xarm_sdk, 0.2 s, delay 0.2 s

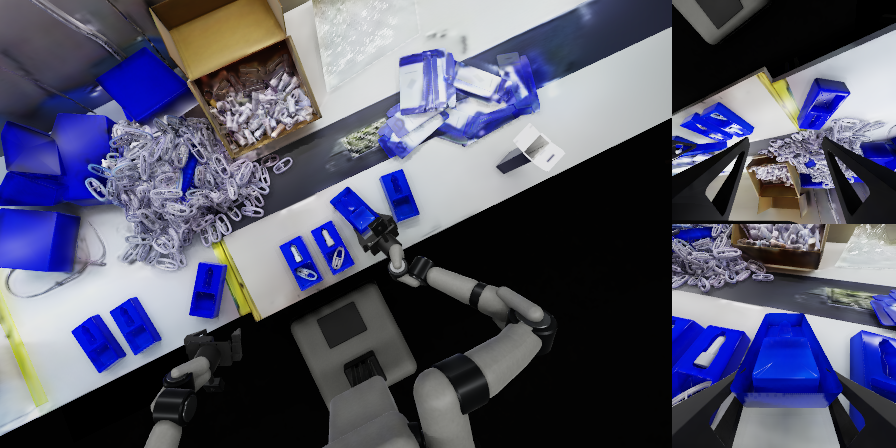R 438 -244 66, 83 22 -51, 25 -97 0, 80. L 335 254 175, 34 -16 -93, 42 91 0, 89. Camera 380 -109 1079, 10 -5 -99, -44 -90 0
right.set_servo_cartesian([438.3, -243.7, 65.9, -179.8, -59.1, 14.4])
right.set_gripper_position(756)
left.set_servo_cartesian([334.6, 254.0, 175.1, -180.0, 22.1, 155.3])
left.set_gripper_position(839)

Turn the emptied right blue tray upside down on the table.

right.set_servo_cartesian([425.8, -247.9, 39.9, -179.5, -47.1, 13.9])
right.set_gripper_position(717)
left.set_servo_cartesian([334.6, 253.9, 175.1, -180.1, 22.2, 155.3])
left.set_gripper_position(850)
